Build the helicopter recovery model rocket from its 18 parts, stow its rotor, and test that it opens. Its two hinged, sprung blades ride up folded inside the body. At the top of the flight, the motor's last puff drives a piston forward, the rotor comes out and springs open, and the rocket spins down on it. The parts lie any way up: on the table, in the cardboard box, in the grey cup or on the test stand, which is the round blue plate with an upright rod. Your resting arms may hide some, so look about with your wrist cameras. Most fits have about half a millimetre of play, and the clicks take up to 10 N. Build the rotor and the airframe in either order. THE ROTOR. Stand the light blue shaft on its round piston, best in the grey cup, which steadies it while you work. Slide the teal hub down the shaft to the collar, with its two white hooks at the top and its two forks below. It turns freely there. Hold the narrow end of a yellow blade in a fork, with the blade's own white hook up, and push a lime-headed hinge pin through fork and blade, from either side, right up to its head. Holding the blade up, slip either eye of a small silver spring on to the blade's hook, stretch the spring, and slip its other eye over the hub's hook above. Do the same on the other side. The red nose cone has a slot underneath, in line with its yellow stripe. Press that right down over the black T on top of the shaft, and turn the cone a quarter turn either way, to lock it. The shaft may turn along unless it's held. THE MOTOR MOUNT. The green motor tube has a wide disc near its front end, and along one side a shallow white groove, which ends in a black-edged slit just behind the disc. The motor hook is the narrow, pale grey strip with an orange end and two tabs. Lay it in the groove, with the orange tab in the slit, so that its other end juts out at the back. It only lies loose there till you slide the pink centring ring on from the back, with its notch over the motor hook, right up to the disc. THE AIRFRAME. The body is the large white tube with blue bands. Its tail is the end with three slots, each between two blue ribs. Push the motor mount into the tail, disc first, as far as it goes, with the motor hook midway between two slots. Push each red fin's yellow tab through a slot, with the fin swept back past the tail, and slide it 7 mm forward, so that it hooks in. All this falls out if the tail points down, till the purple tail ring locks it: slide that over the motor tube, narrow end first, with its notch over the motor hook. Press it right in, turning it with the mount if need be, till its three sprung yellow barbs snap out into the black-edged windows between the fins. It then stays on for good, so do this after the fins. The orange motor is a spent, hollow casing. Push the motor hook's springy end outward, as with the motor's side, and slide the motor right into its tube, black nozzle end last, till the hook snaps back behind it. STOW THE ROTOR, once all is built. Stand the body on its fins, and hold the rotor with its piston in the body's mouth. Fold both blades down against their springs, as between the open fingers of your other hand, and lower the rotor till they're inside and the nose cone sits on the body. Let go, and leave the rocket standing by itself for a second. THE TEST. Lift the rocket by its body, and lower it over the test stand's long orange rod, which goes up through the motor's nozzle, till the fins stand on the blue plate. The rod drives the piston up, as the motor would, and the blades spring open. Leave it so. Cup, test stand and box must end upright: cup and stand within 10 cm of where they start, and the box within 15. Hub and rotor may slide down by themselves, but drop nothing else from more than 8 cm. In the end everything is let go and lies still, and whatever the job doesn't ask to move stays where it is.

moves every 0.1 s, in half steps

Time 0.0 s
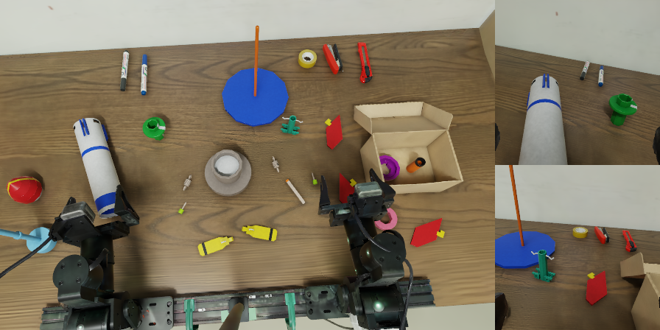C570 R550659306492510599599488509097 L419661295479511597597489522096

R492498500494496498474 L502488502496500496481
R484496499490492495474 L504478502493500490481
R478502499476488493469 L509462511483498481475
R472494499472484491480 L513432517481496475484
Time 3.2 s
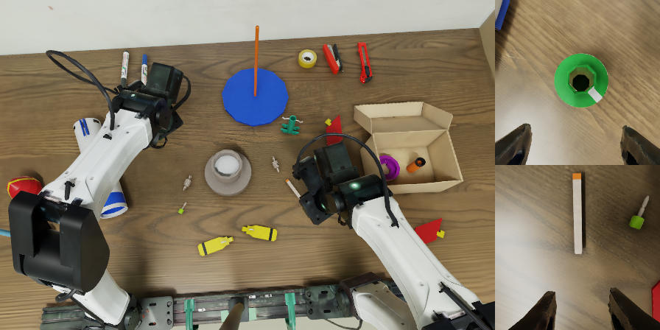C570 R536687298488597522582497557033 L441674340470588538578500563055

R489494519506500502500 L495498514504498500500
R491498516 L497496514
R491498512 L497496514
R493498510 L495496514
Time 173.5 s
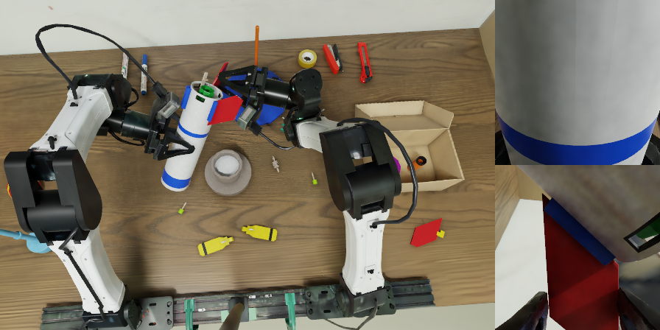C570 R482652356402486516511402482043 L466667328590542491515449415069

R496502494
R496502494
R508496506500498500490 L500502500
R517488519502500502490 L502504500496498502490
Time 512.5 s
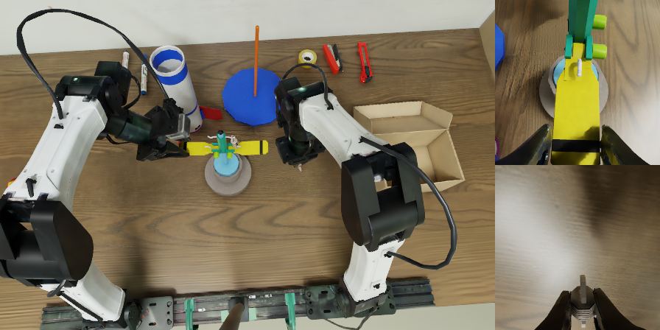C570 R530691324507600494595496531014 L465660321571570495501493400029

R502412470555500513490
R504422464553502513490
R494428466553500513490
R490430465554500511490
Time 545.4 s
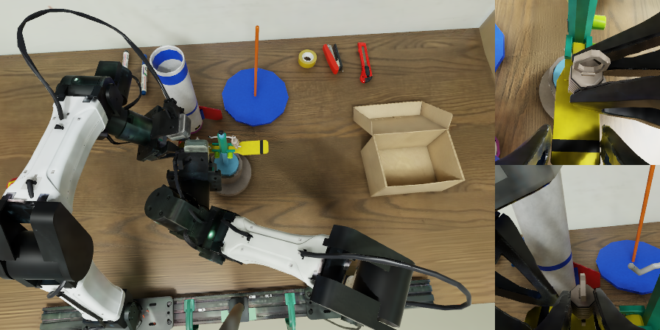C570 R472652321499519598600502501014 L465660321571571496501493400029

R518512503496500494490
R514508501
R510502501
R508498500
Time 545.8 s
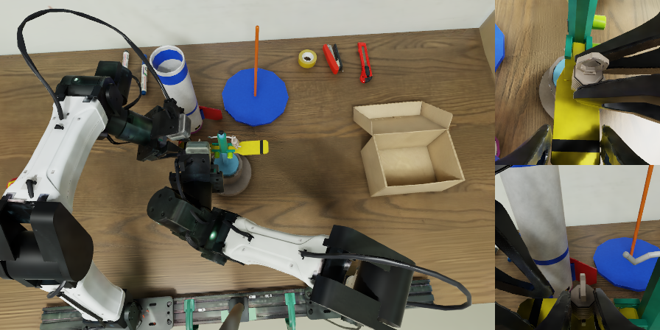C570 R473654321499520598600500501014 L465660321571571496501493400029

R506498502
R504498502
hold
hold
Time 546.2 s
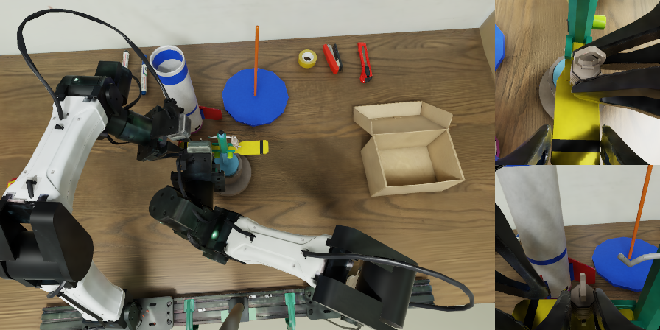C570 R473654321499521598600500501014 L465660321571571496501493400029

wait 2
R506496500502504500490
R512494501504506500490
R514494501504506500490
R512496501502504500490
R508498502502500502490
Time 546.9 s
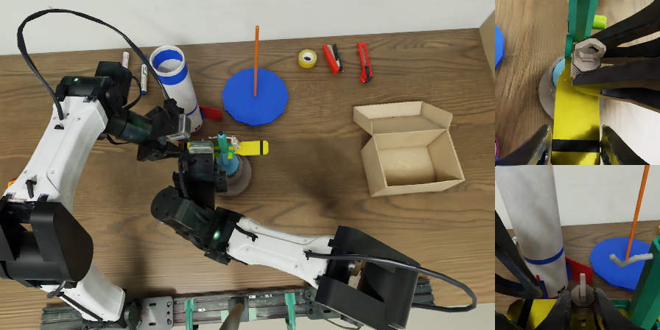C570 R474654321499521598600499501014 L465660321571571495501493400029

R510496503
R510496501
R508496500
R504496500
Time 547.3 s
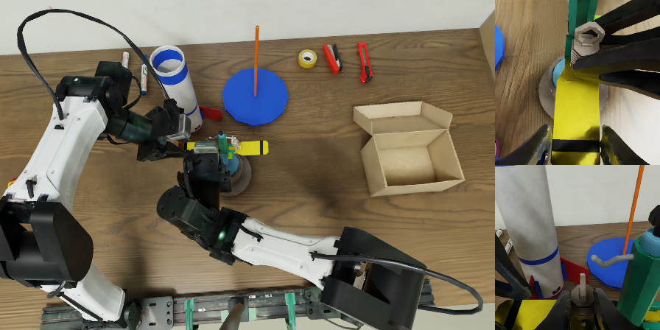C570 R476654321499521598600499501014 L465660321571571495501493400029

R502496502
R500496502
R500494502
R500496502
R500496502
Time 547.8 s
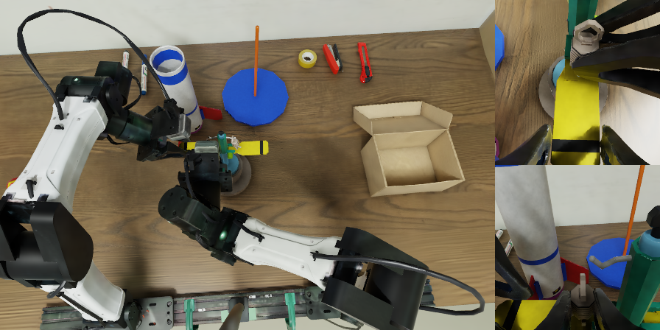C570 R477654321499521598600499501014 L465660321571571495501493400029

R500496500
hold
hold
R496484502500502506490
R492472506501504510490
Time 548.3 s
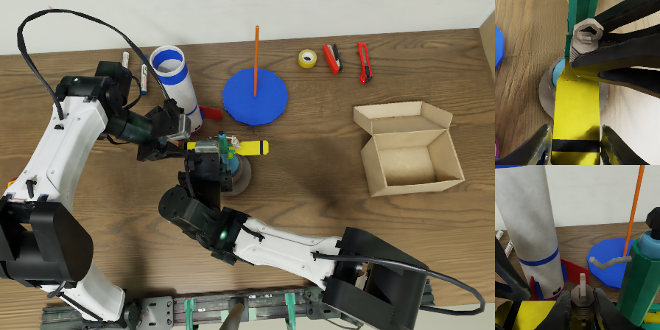C570 R477654321499521598600499502014 L465660321571570495500493400029

R492470506497506510490
R492470508495508510490
R492470506497506514490
R494472504499504518490
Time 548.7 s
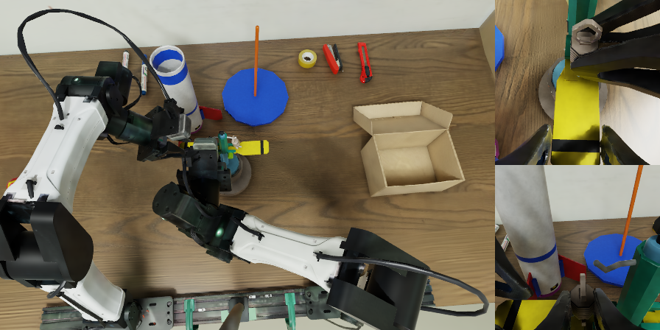C570 R477653321500525597600498500014 L465660321571570495500493400029

R494470504501504518490
R492468504501502518490
R494470506501502514490
R494472504501502512490
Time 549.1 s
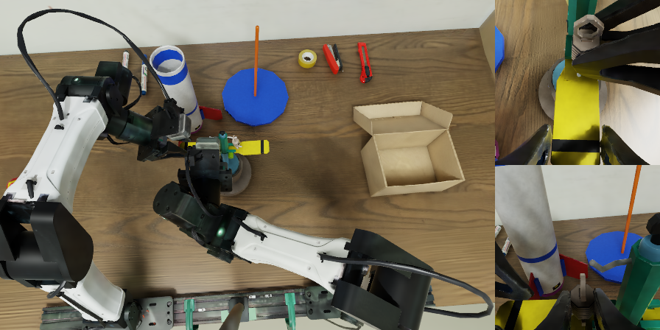C570 R477653321500526597600501500014 L465660321571570495500493400029

R494472504503502510490
R492472504503502510490
R492472504503502510490
R494472504503502510490
R494472504503502510490
R494474504504502508490
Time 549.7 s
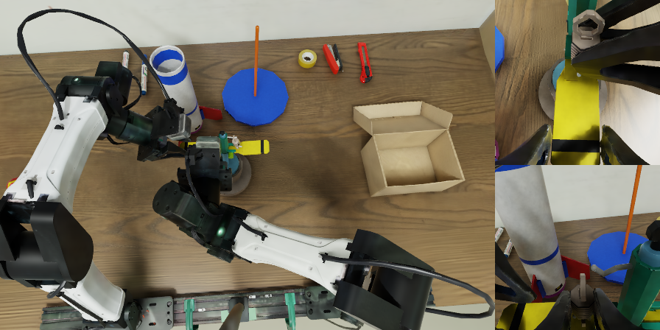C570 R477652321499526597600503500014 L465660321571570495500493400029

R496480504504502506490
R496484502
R496488500
R496490500
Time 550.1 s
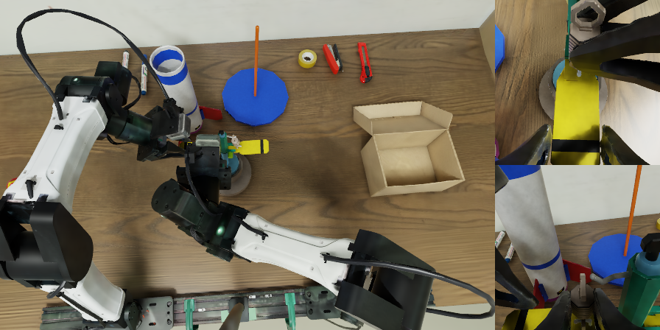C570 R477651322500525597600504499014 L465660321571570496501493400029

R498492500
R500494500
hold
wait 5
R500500500498500500490
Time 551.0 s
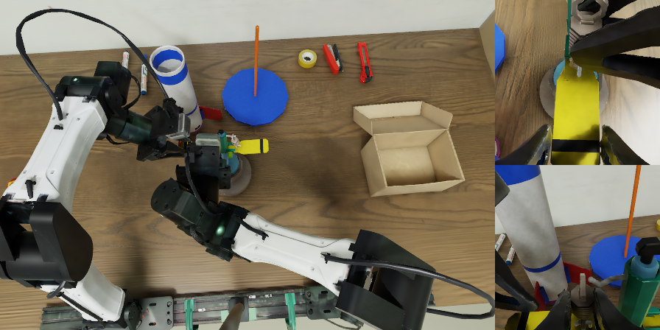C570 R477650322500525597600505499014 L465660321571570496501493400029

R500500500496500500490
R500498500494500500490
hold
hold
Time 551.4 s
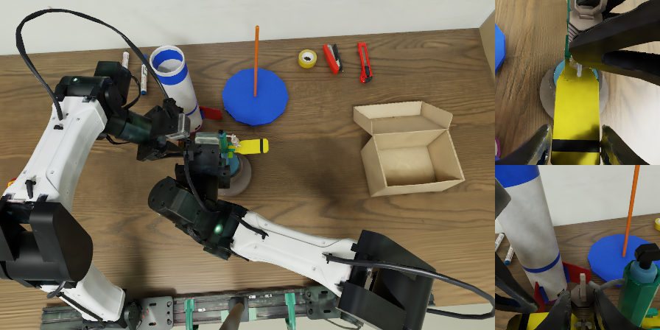C570 R477649322501526597600505498014 L465660321571570496501493400029

R498504498
R498504498
R498504498
R498504498
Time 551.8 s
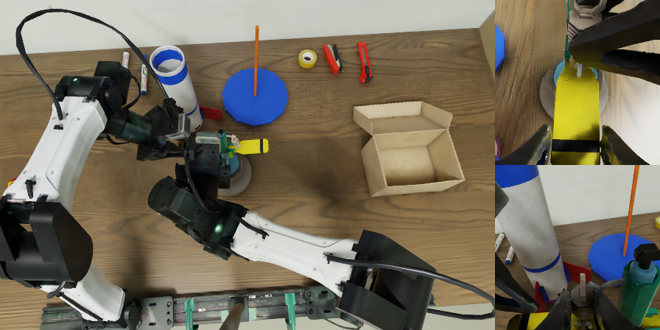C570 R477649322501526596600505498014 L465660321571570496501493400029

R498504498
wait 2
R506512498498500498490
R510520499
R514526499496500496490
R514530497
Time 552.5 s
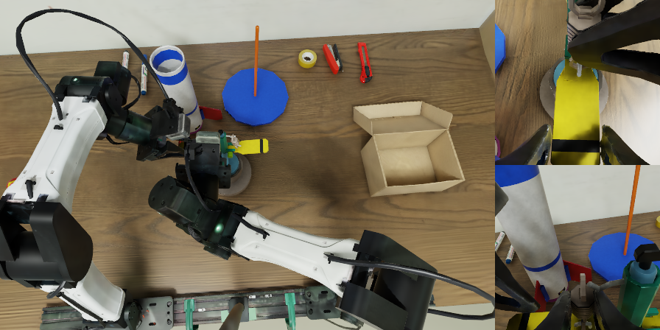C570 R477649322500527596600505499014 L465660321571570496501493400029

R514530495496498500490
R514530495498498502490
R514530495498498504490
R516532497498498504490
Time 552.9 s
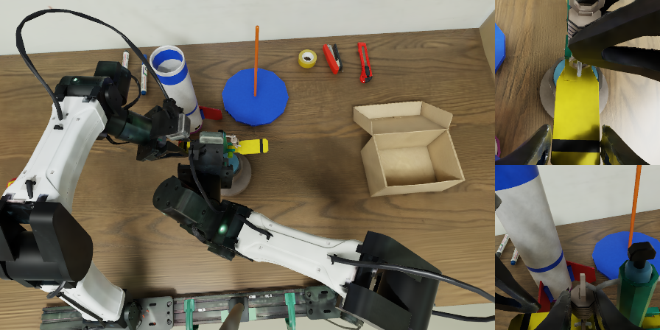C570 R477649322498527596599510500014 L465660321571570496501493400029

R514532497498498506490
R514532497498500506490
R510526499498500508490
R508520500497500510490
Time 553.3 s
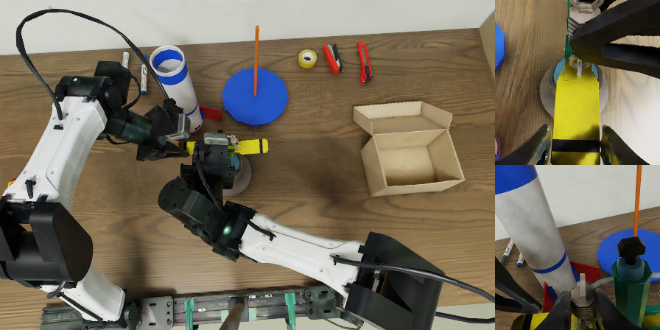C570 R477650322496526596599516500014 L465660321571571496501493400029

R508516500497500510490
R506514500498500508490
R506514500500500506490
R506516500
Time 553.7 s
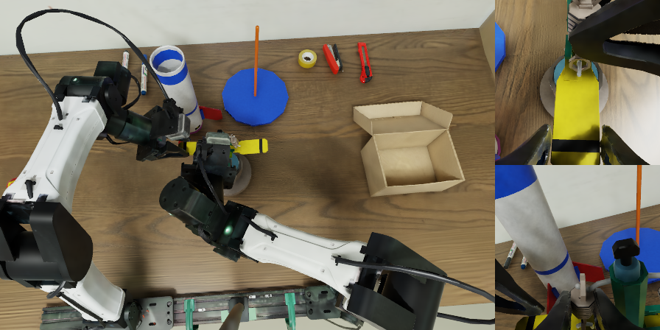C570 R477649322495526596598519500014 L465660321571571496501493400029

R506516500
R506516500
R506516500
R506516500
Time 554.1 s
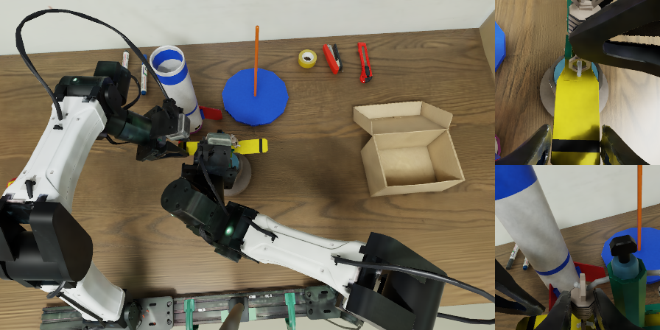C570 R477650322494525597598521501014 L465660321571571496501493400029

R506514500
R506512500
R506510500
R506508500
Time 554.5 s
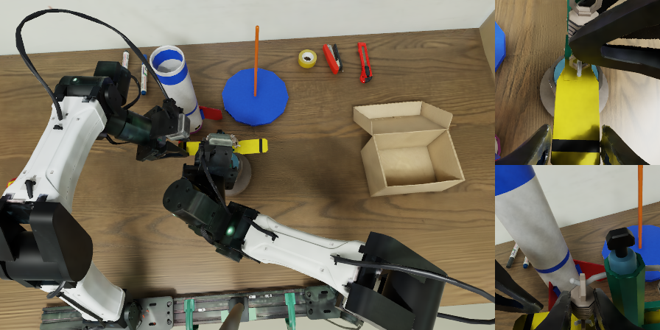C570 R478651322493526596598521501014 L465660321571571496501493400029

R504506500
R504504500
R504504500
R502502500
R502504500
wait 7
R502502500498502498514
R502502500498502498505
hold
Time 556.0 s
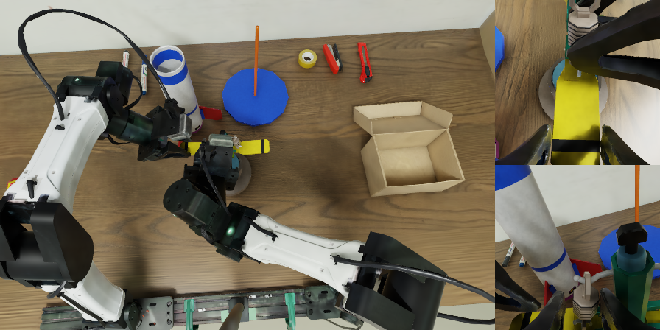C570 R478651322495526596598520500020 L466660321571570495500493400029

hold
R496498502
R494498502
R494498502
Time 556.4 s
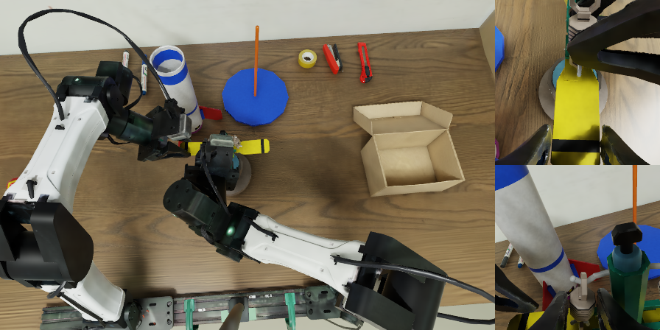C570 R479651322495526596598520499018 L466660321571570495500493400029

R491494487502498502500
R487492473504496502500
R492488462
R496486454
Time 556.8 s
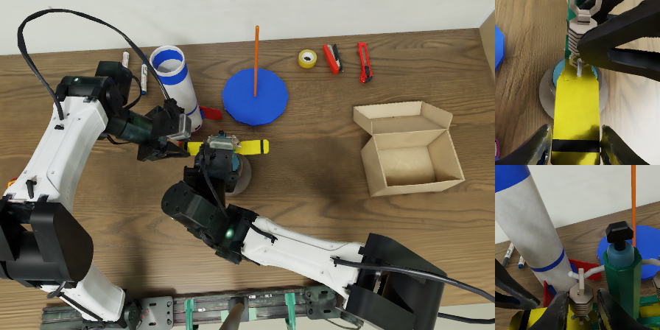C570 R479651320496526597598520499018 L465660321571571496501493400029

R498486452
R500488456
R500496462
R498500468
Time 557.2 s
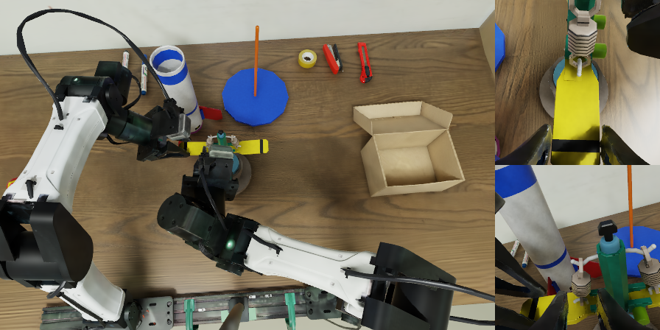C570 R479648316496524597598520498018 L465660321571571496501493400029

R500502470
R500502470
R500500468498494502500
R500500468498494504500
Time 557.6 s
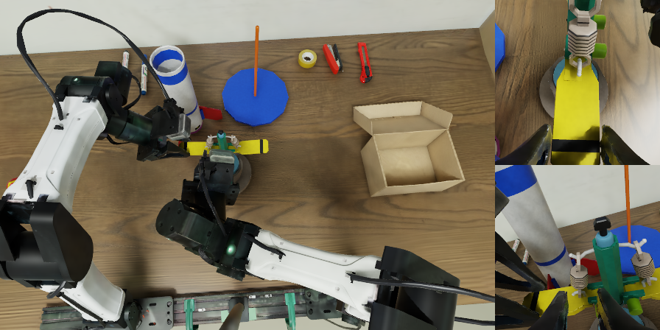C570 R479647313497525597598521498018 L465660321571571496501493400029

R499502474498494504500
R497504478498494502500
R497508482498494500500
R495508482500494500500
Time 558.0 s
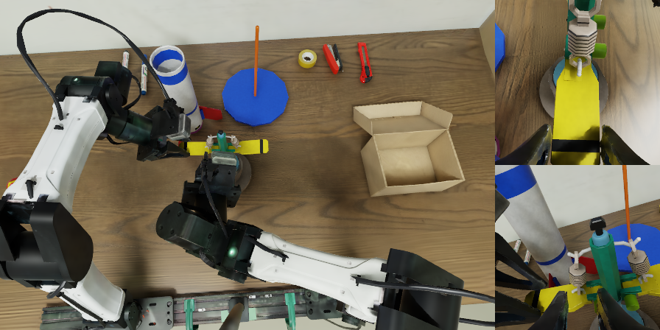C570 R480647312496525597597522498018 L465660321571571496501493400029

R495506482500494500500
R495506482500494498500
R495504488
R498502494
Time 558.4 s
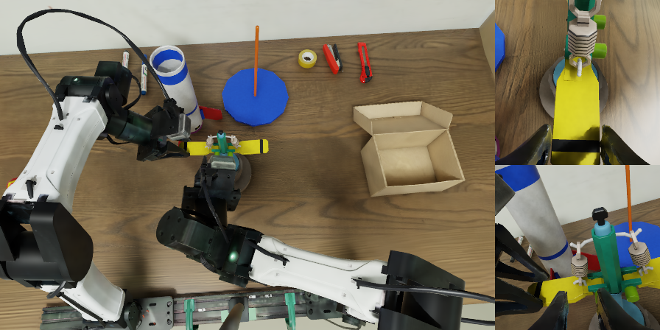C570 R479647311495525597598522500018 L465660321571571496501493400029

hold
hold
hold
hold
R494510494496490496509 L500500500
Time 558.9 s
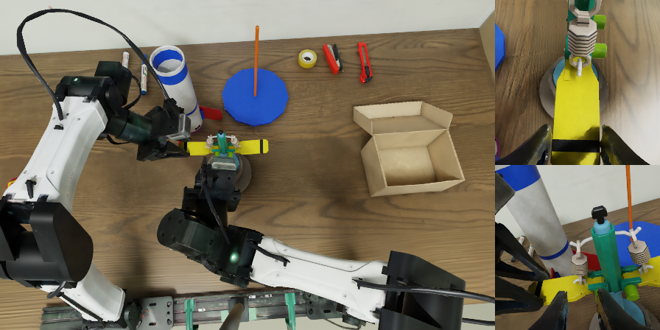C570 R480648310494525597598522500020 L465660321571571496501493400029

R493520490492482492509 L498500500
R493538480485472487513
R491552472479464483509
R496562470475458483505
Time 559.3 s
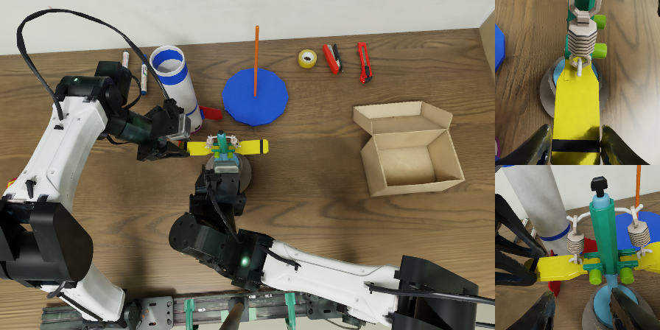C570 R480653307485531594598517510035 L465660321571571496501494400029

R500568470473456483500
R497574476475454485500 L498508492496500500490
R495578480477450487500 L499516484494498502490
R498584502483450487500 L499516480494490502490
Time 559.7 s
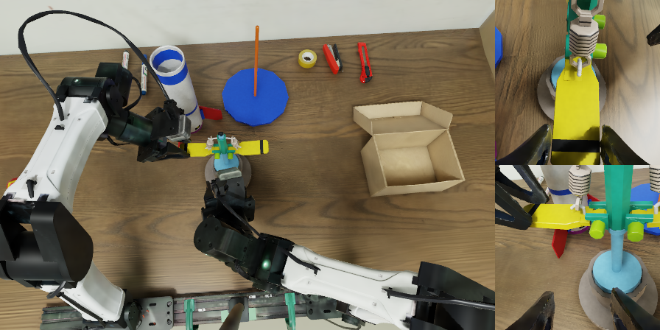C570 R481663303467542585595514529035 L465661320572569495501493400029

R501586518487450487500 L499514476494484502490
R499574518491456487500 L493512478494482506490
R507562522501454488500 L495514474490476507490
R515556529508450492500 L496514470490468507490
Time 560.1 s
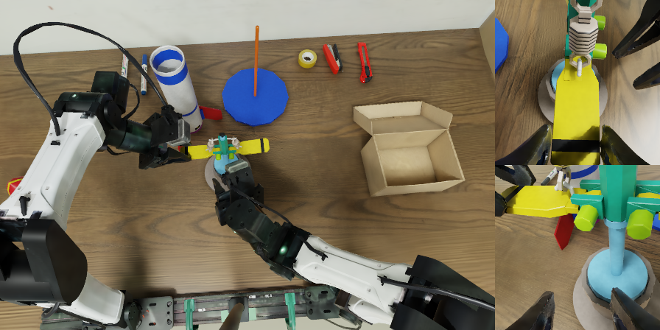C570 R484669309453540578588515546035 L466661318573568503509495401029

R531548530519450489500 L496516466490462507490
R533544518525448487500 L496516464486458507490
R528532505529450485500 L500516464484456507490
R524528499531452484500 L502518464484454507490
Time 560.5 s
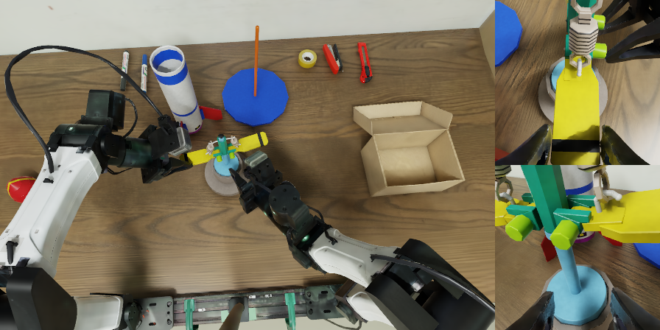C570 R492671315440526576579505561035 L466661314571568517527496404029

R494522498521464487500 L504520466484454507490
R468520498509474490500 L502520468484454507490
R468518498500482494500 L502522470484452507490
R478506505500490498500 L501524472484452505490
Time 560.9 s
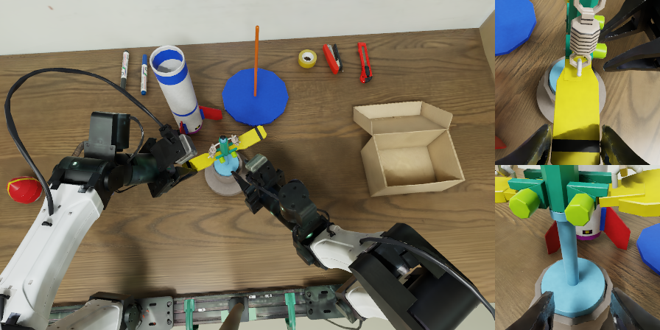C570 R492674315434525571573498568035 L468661310566568530545496411029

R480496507502492502500 L503526472484450505490
R482494507500494502500 L503526472484450505490
R482496507500494502500 L503522478486452505490
R482498507500494502500 L503518482488456503490
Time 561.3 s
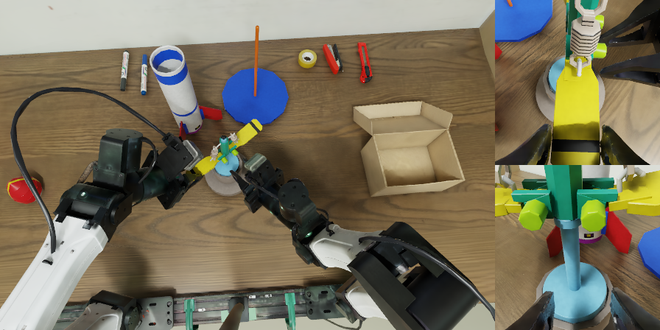C570 R491673315433524571572497569035 L470660307559569542562495422029

R486500503498494500500 L501518488490464503490
R492500500 L498512494492470502490
R496498500 L496508498496476502490
R500500498 L496502502500480502490
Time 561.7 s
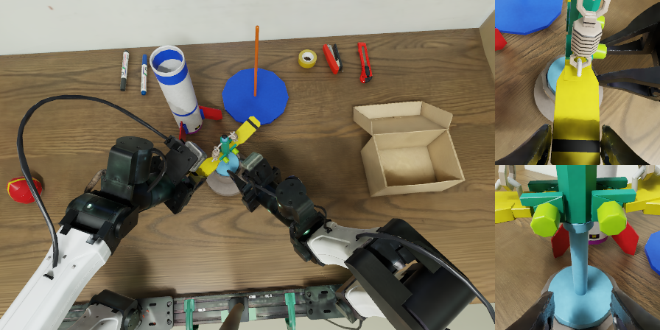C570 R490673315432524569571498571035 L472660305554570546570493429029

L494500504500482502490
L494502504500486502490
L492502504502488502490
L492502504502490502490
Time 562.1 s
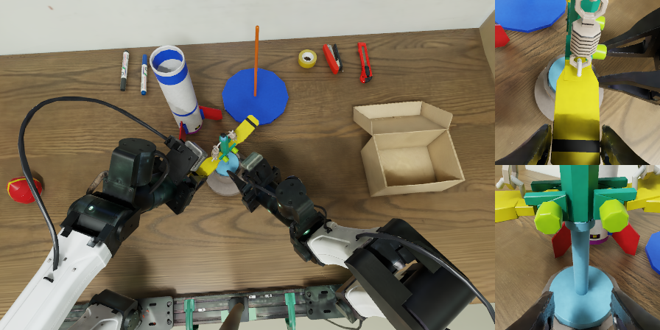C570 R490673315432524569571498571035 L472660305553571548573492432029

L492502504504492504490
L494502504504494504490
L494502504502494502490
L494502504
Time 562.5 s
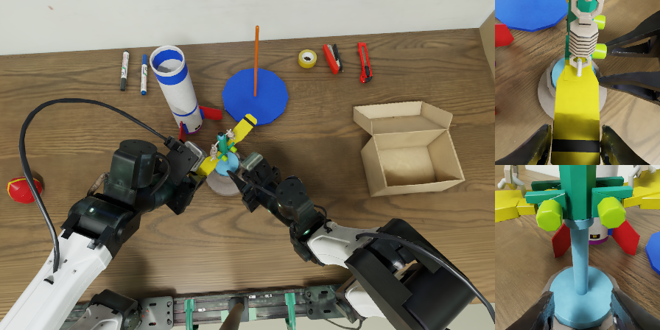C570 R490673315432524569570498571035 L471660306551571549574493433029

hold
hold
hold
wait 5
L500500500500500500515
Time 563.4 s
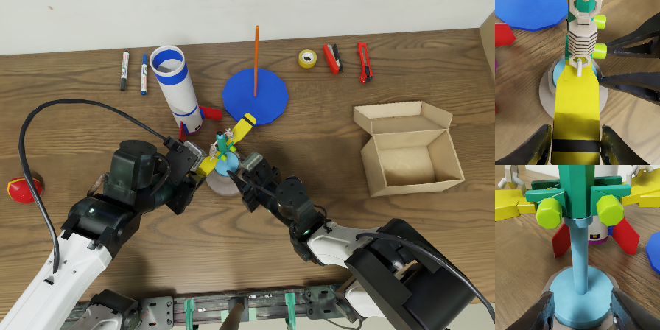C570 R489673315432524569570498571035 L471660306550571550575493434031

L500500500500500500515
L500500500500500500510
hold
hold
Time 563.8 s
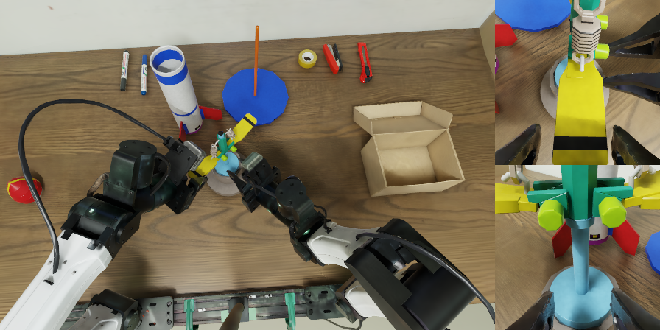C570 R489673315432524569570498571035 L471660306550570550575494434042

hold
L494488500502502498500
L488476501504504498500
L481456489504504498500
L475438479506506498500
L485434485510506497500
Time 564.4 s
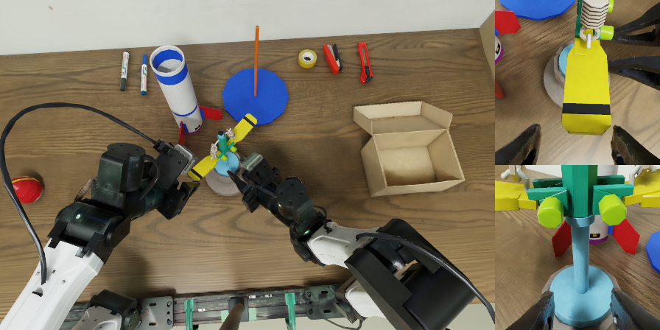C570 R490673315432525569570498571035 L467658303549572550576493435042

L496442494512506497500
L500468492504506498500
L499480490
L498478492502504500500
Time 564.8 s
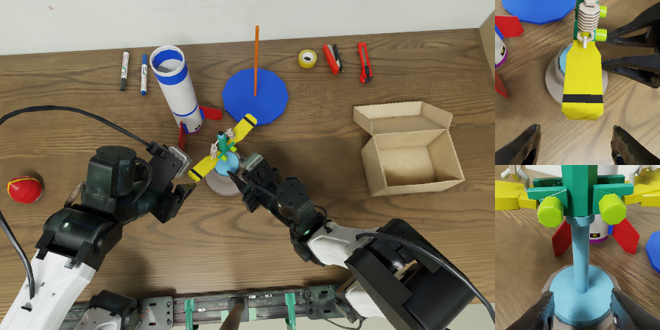C570 R490673315432525569570498571035 L465655300549571550576493435042

L500476496
L502478500
L502478504504504498500
L502478504504504498500
L502478502504504498500
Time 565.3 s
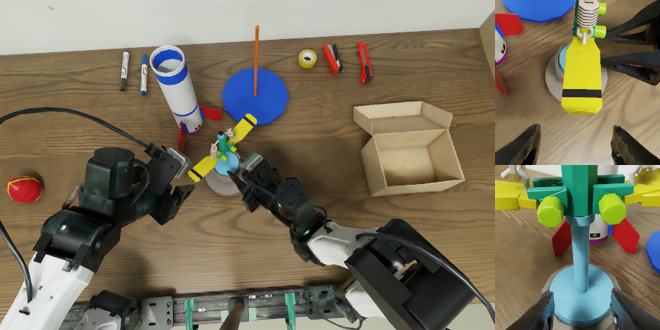C570 R490673315432525569570498571035 L465655300549572550576493435042

L504478502504504498500
L504478504504504498500
L504482504
L502492502
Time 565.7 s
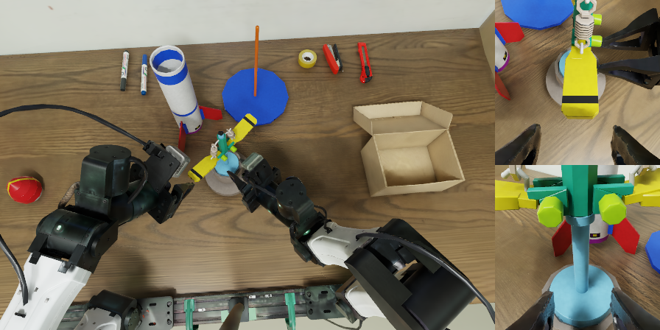C570 R490673315432525569570498571035 L465652300550570550575494434042

hold
hold
hold
L498492498
L496482496500500500500
